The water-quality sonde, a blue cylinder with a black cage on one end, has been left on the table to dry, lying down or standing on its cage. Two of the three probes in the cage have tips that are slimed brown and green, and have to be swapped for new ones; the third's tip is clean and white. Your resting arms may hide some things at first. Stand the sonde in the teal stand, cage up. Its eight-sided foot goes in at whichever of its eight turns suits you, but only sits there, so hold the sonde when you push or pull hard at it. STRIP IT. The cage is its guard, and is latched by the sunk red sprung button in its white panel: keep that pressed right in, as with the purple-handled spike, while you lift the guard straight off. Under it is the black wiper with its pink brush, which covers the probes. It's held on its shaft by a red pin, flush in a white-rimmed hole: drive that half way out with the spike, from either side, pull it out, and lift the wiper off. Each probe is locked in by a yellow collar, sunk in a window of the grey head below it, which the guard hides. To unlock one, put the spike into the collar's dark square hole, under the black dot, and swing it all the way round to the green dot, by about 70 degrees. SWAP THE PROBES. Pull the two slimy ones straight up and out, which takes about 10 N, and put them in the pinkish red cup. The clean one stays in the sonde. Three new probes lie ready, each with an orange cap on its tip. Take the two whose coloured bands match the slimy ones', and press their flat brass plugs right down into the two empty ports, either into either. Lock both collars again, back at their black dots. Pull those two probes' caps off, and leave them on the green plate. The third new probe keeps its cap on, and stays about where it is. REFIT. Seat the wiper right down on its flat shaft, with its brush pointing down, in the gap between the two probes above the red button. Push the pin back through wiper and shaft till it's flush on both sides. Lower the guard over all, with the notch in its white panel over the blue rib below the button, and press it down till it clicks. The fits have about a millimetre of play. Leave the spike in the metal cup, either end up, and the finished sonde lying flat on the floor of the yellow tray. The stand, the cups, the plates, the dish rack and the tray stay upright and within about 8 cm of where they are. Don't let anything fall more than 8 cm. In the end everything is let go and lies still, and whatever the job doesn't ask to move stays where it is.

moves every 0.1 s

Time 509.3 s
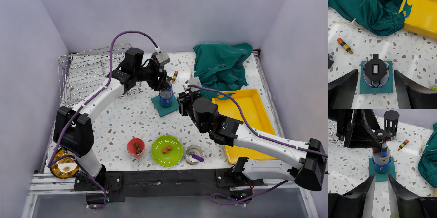C561 R516675365461521590592500540021 L503687393579546540546497411057

L480485482495504501500
L477482479495505501500
L480459493499507497500
L486441509503508493500
L491442524506508491500
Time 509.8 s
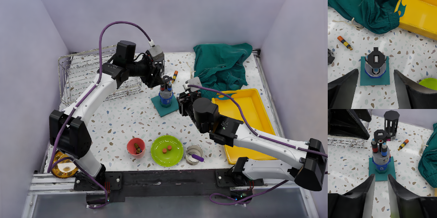C561 R516675365461521590592500540021 L497674392582544537543495410057

L494460531505507492500
L495486530501507494500
L495502534500505494500
L494503538502504493500
L494500539504503493500
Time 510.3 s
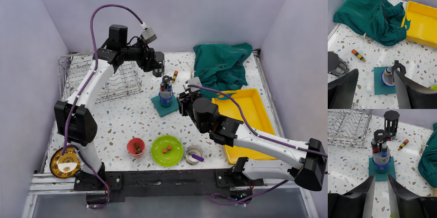C561 R516675365461521590592500540021 L494669406586537536541494409057

L495500542507503492529
L495504543507502492529
L494508541507502492522
L493513542506501492500
L492515541506501493500
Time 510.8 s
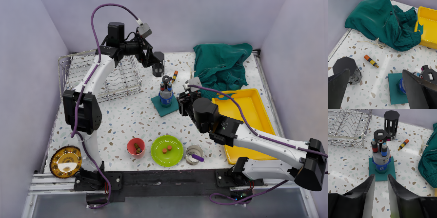C561 R516675365461521590592500540021 L491675421587530538541496409086

L493515538506501493500
L493518536506501495500
L492522533506501496500
L492524531506501497500
L492529528505501499500
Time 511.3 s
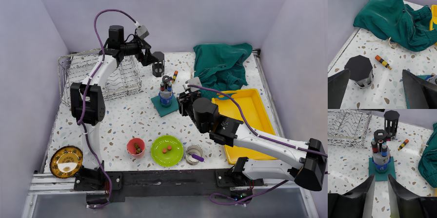C561 R516675365461521590592500540021 L488687433588527539542497409086

L492532525505501500500
L492531522506501501500
L493521516506501501500
L493517514506501501500
L494515512505501501500
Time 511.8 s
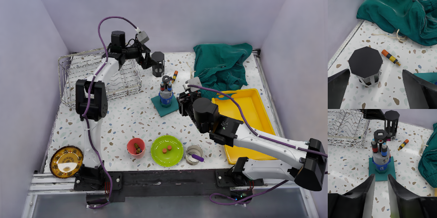C561 R516675365461521590592500540021 L487698438587528540542497409086

L494516511504501501500
L494518510503501501500
L493515510
L493511509503500500500
L493508509503500500500
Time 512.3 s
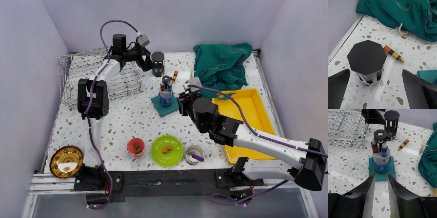C561 R516675365461521590592500540021 L487704439587529539542497409086

L493507509503500500500
L494509508
L494510509
L494507508503500500500
L494503507503500500500
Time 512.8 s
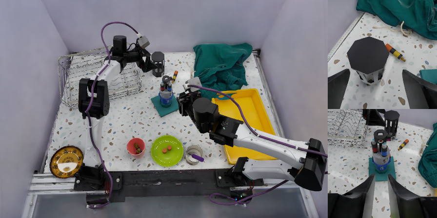C561 R516675365461521590592500540021 L487707440587530539542497409086

L494500507504500500500
L494499507504500500500
L494500507504500500500
L494500506504500500500
L494500506503500500500
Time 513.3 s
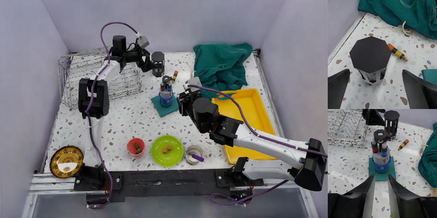C561 R516675365461521590592500540021 L486707441587529540542499409086

L496500504
hold
L502500499
L503500498
L503500497
L502500498
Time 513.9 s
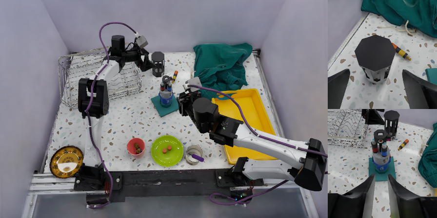C561 R516675365461521590592500540021 L484707442587529541543500410086

L502500498
L502500498
L502500498
L501500499
L501500499
L507505505
L514510510500499499500
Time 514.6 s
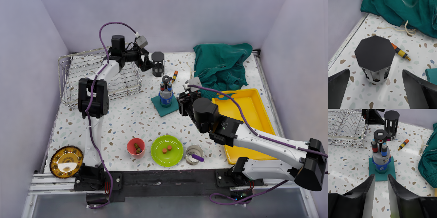C561 R516675365461521590592500540021 L485707442587528541542500409086

L513510510
L516513508
L518509506
L517503509499497501500
L512501508499497501500
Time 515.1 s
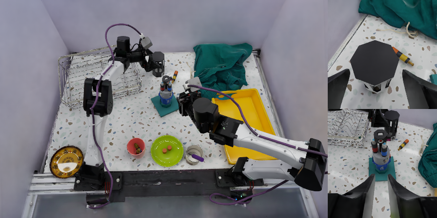C561 R516675365461521590592500540021 L490711445588527539541501409086

L509502507499497501500
L507506505497497501500
L507508505497497501500
L509509505497497501500
L510509504497497501500
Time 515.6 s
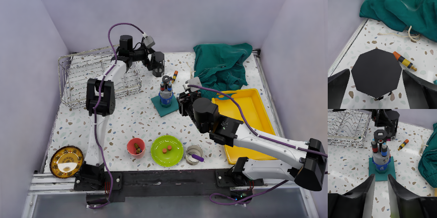C561 R516675365461521590592500540021 L493711447588526539540503409086

L510507504497498501500
L507506503497497501500
L503505502497497501500
L501505501496497501500
L500505501496497501500
L500505501496497501500
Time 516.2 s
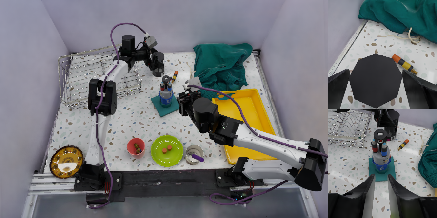C561 R516675365461521590592500540021 L495711448588526539540503408086

L500505501496497501500
L500505501497497501500
L501504500498498501500
L501503500
hold
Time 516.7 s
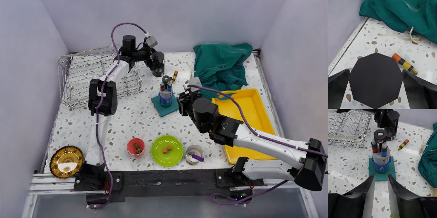C561 R516675365461521590592500540021 L495712448587528541542501409086

hold
hold
hold
hold
L499500500500500500460
L499500500500500500460
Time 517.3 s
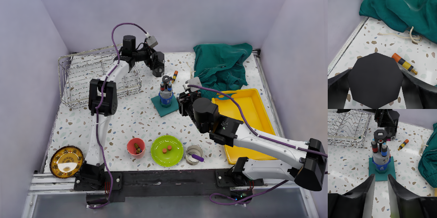C561 R516675365461521590592500540021 L495713448587528541542501409074

L499500500500500500460
L499500500500500500460
L499500500500500500460
L499500500500500500460
R496500500499492502540 L498493500499499500490
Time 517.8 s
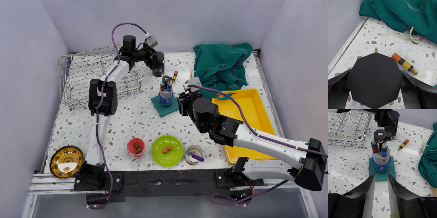C561 R516675365461521590592500540021 L495713448587528541542501409073

R493500499498484504540 L497486500498498501490
R491500499498476506540 L496477499497496502490
R491497498499473507527 L495469498497493503490
R492494498502472508522 L493456495499488505490
R493492500504472509511 L492442492501482507490
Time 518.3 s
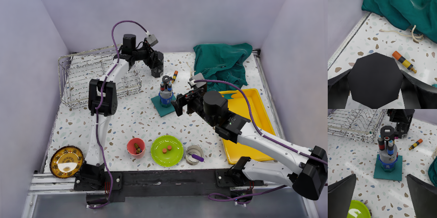C561 R516678367444524580583506556085 L494712448584533543546497411073

R495490500505476509500 L493438490503483506490
R497487501507477509500 L495428486506483506490
R497484501509477509500 L495427483507483505490
R499484502509478508500 L493438481504482506490
R502487504510479507500 L492440479503481506490
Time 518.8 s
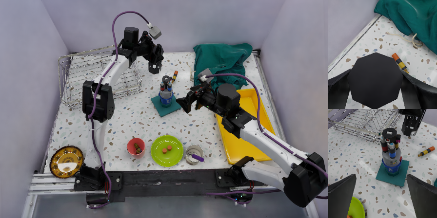C561 R520679371428519566569512571085 L493697443571541558562502422073

R502490504511478507500 L491439479504480506490
R502492503511479506500 L490443478504481505490
R503492504511479505500 L489442476505480505490
R504490504512478505500 L488439476505480504490
R504491503513479504500 L488441478506480504490
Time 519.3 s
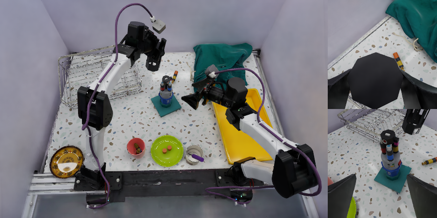C561 R524681376415511551552514584085 L493681435552546571577509437073

R506492504513479503500 L488439478506480504490
R505491503514479503500 L487433479508479503490
R506491504514480503500 L487427480510480502490
R508490507515480502500 L488422476513479500490
R504484504514485502500 L488432481512484498490
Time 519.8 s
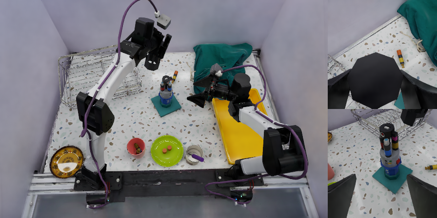C561 R528686380406506535535512593085 L493669428535548580586517453073

R505482505515484501500 L489432479513483497490
R505484505514485501500 L489435481513483496490
R511491514513484500500 L493434474514479493490
R516498520512485500500 L497432466515476489490
R512498518509490500500 L498437458515473485490
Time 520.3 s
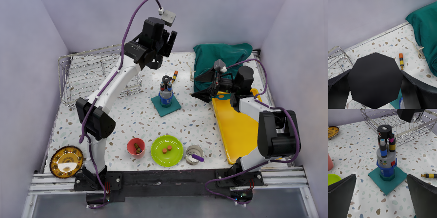C561 R532687386402502521521506598085 L496658420520542589593519470073

R507495512507495500500 L495443455514471483490
R501490504506498500500 L491458455512471483490
R500487503507499500500 L488470460510472485490
R500487503506499500500 L487480467508475488490
R500488503506499500500 L489481474507480490490
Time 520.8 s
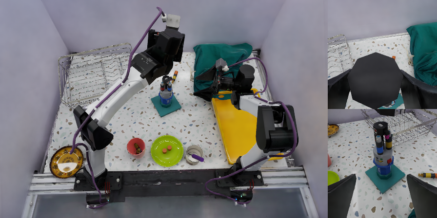C561 R533688387402502520520505598085 L501651405502533594599509495073

R500488503505499500500 L490481479506485492490
R500488503505499500500 L491481482505489493490
R500489502505499500500 L492481483505492494490
R500493501503499500500 L493480485505493495490
R500496500 L493480486505494495490
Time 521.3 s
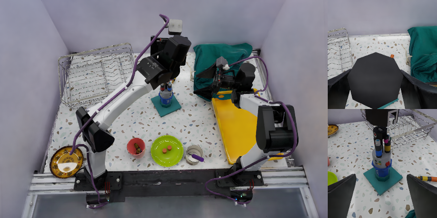C561 R533685388402501519519501598085 L503651400496532595600506502073

R500498500 L493480487505494495490
L493479488505495495490
L494479488505495495490
L492479490505495495490
L491478493505496496490
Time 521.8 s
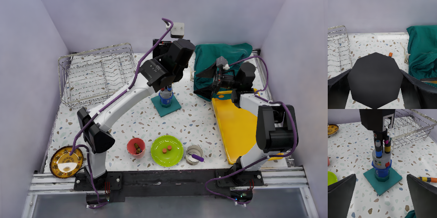C561 R533685388402500518518501598085 L505652397495532595600505503073

L490478495505496496490
L489477496505496496490
L489477496505496496490
L489477496505496496490
L490478496505496496490
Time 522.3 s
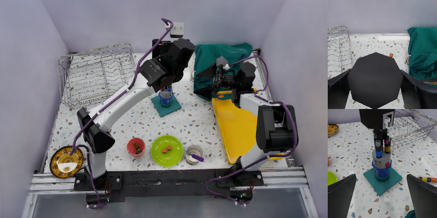C561 R533685388402500518518500598085 L504650397494531595600504506073

L492481496504497496490
L494486497503499497490
L498492498
hold
L503505502
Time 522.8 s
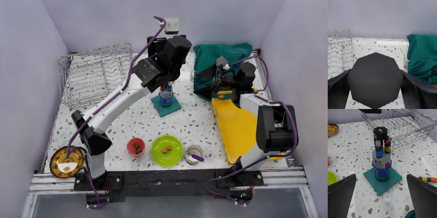C561 R533685388402500518518500598085 L501644396492527596600500508073

L505507502
L504507502
L504507502
L504507502
L504507502
L504507502
L504508502
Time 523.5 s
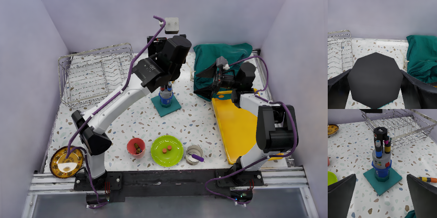C561 R533685388402500518518500598085 L501644396493527596600499508073

L503508501
L503508501
L503507501
L502504501
L501502501
hold
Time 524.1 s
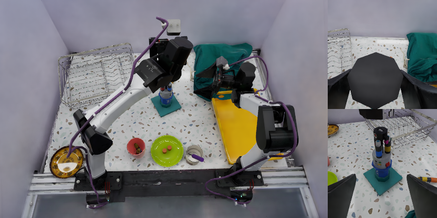C561 R533685388402501518518501598085 L502646396493528596600500507073

L499498499
L498498499
L500503503502500498490
L502508506503500497490
L500512507503500497490
L496504505503500496490
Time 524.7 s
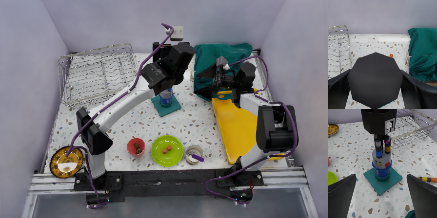C561 R533685388402501518518501598085 L505655398493530595600504506073

L494494503504499494490
L491486501505499494490
L489485500504499494490
L488486499503499495490
L487488498503498496490
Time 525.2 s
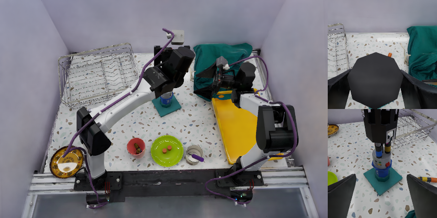C561 R533685388402501518518501598085 L505658398494530595600503505073

L487491499502498497490
L486491499502498498490
L487487500502498497490
L488484500503498496490
L488482500503498496490
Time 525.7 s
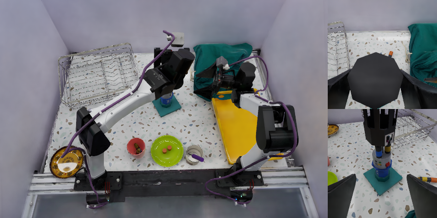C561 R533685388402501518518501598085 L505660398494530595600504505073

L488482500503498496490
L487482500503498496490
L489484500503498497490
L492489500502499497490
L498496500
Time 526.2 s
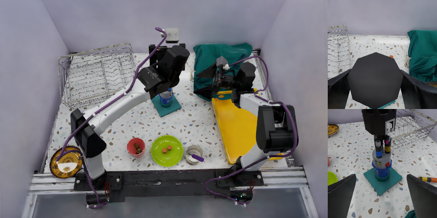C561 R533685388402501518518501598085 L502654397494527596600500507073

L501504500
L502507501
L502507501
L502505501
L502504501
L502504501
L502504501
L502504501
L502504501
L502504501
L502504501
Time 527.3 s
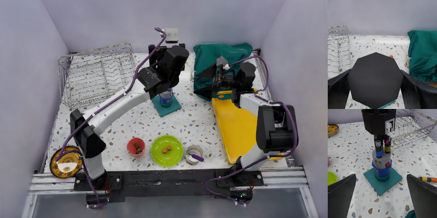C561 R533685388402501518518501598085 L502655397494528596600500506073

L502503501
L501502500
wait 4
L500500500
L500502500501500499490
L500504500
